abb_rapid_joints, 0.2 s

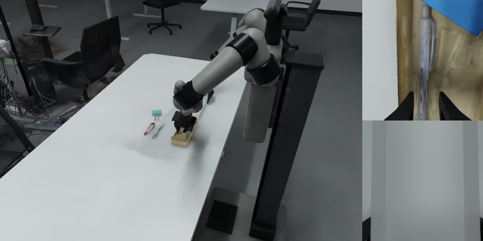R joints -43 73 -77 -90 13 -16 -41, 312 -284 20, 0 50 -87, 100 -1 0, 75. L joints -55 34 -91 -113 31 62 -1, 319 46 35, 21 -7 -97, -98 -5 -21, 22. Camera -34 1058 870, 27 -77 -58, -95 -33 0
T_ROB_R: MoveAbsJ [-43.3,73.2,-77.3,-89.7,13.0,-15.7,-41.1], vmax, fine, tool0;
T_ROB_R: g_MoveTo 74.6;
T_ROB_L: MoveAbsJ [-54.5,34.3,-91.1,-112.7,30.8,61.8,-0.7], vmax, fine, tool0;
T_ROB_L: g_MoveTo 21.9;

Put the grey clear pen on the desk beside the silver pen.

T_ROB_R: g_MoveTo 68.0;
T_ROB_L: MoveAbsJ [-53.0,34.3,-90.1,-112.4,28.3,61.8,-2.1], vmax, fine, tool0;
T_ROB_L: g_MoveTo 21.7;
